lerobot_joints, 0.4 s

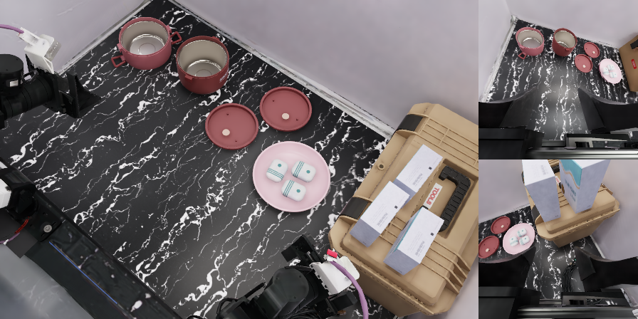R joints -10 42 37 -13 4 10, 291 -361 224, 92 -24 -30, -29 -95 -12, 86. L joints -2 40 48 -32 0 -14, 255 290 247, 92 -2 -39, 8 -97 24, 92. Camera -17 -356 1131, 37 27 -89, 63 -77 3
{"right_j1.pos": -10.4, "right_j2.pos": 42.5, "right_j3.pos": 37.2, "right_j4.pos": -12.6, "right_j5.pos": 3.8, "right_j6.pos": 10.1, "right_grip.pos": 93, "left_j1.pos": -1.5, "left_j2.pos": 39.6, "left_j3.pos": 48.4, "left_j4.pos": -32.1, "left_j5.pos": 0.0, "left_j6.pos": -14.3, "left_grip.pos": 100}

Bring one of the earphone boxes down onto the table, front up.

{"right_j1.pos": -32.4, "right_j2.pos": 49.6, "right_j3.pos": 46.7, "right_j4.pos": -9.4, "right_j5.pos": -32.6, "right_j6.pos": -4.8, "right_grip.pos": 73, "left_j1.pos": -1.5, "left_j2.pos": 39.6, "left_j3.pos": 48.4, "left_j4.pos": -32.1, "left_j5.pos": 0.0, "left_j6.pos": -14.3, "left_grip.pos": 100}
